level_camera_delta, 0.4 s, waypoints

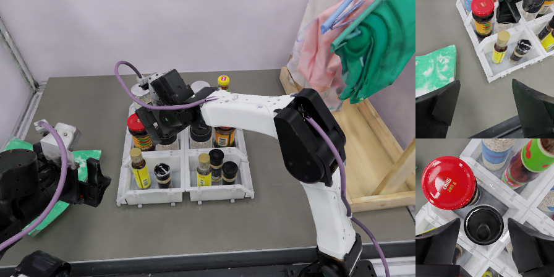R -120 650 581, -47 69 54, 76 0 66, 79. L -253 563 377, 29 41 86, 95 0 -32, 82. Camera 765, 0 76 65, 100 0 0

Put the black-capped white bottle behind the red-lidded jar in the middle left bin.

R504501498498500498504 L500500500500500500501
